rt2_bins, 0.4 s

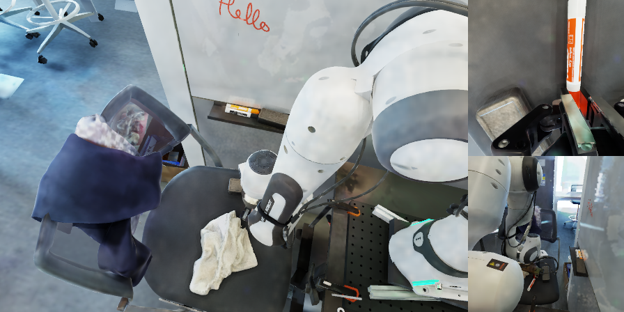R 451 -29 -12, 3 0 -100, 20 98 1, 17. Camera 415 260 843, 16 -48 -86, -95 -32 0

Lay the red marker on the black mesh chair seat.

0 128 128 127 128 128 128 245
